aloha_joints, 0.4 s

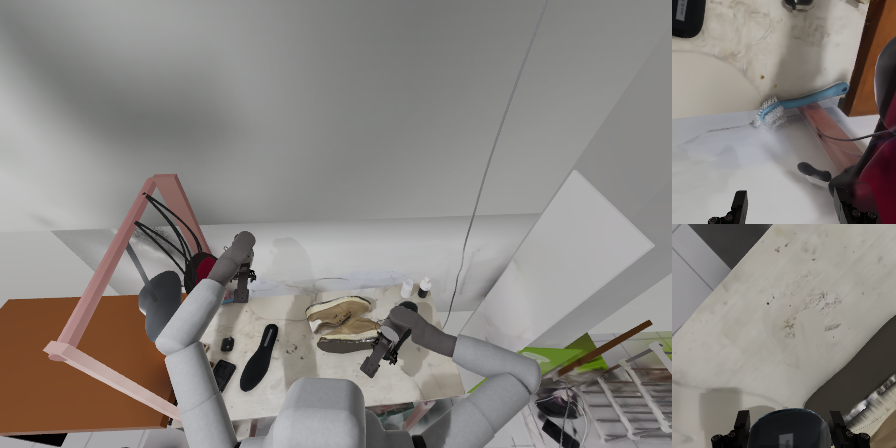R joints 107 61 -112 -121 7 9 78, 318 -200 149, 0 4 -100, 68 74 3, 63. L joints -121 23 135 -51 -1 -67 -70, 578 344 288, 16 34 -93, -15 94 31, 70. Camera -63 -34 1227, 71 -1 -71, -3 -100 -2
[-2.106, 0.408, 2.350, -0.883, -0.022, -1.161, -1.229, 1.00, 1.876, 1.056, -1.959, -2.111, 0.126, 0.150, 1.364, 0.90]

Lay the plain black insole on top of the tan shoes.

[-2.106, 0.408, 2.350, -0.883, -0.022, -1.161, -1.229, 1.00, 1.872, 0.670, -1.926, -1.886, 0.416, 0.618, 1.221, 0.71]
